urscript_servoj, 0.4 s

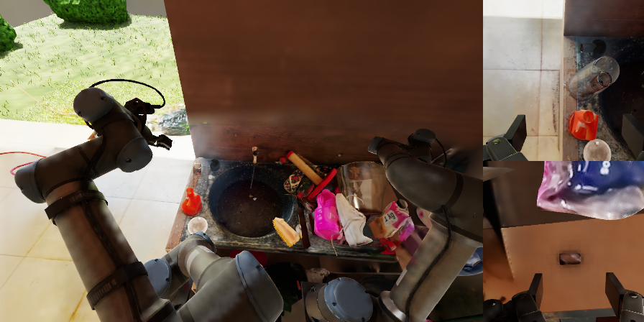R joints -114 -126 -80 -60 85 -290, 594 -737 88, 3 -11 -99, -100 8 -4, 61. L joints -44 -54 -110 -85 69 40, 378 365 421, 48 -2 -88, 1 -100 3, 87. Camera -121 25 931, 67 4 -74, 8 -100 2
servoj([-1.9975, -2.2015, -1.3960, -1.0407, 1.4825, -5.0692]) # right
rq_move(78) # right
servoj([-0.7719, -0.9494, -1.9264, -1.4809, 1.2094, 0.7013]) # left
rq_move(2) # left

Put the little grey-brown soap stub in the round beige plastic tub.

servoj([-1.9948, -2.2365, -1.4044, -1.0017, 1.4780, -5.0656]) # right
rq_move(0) # left
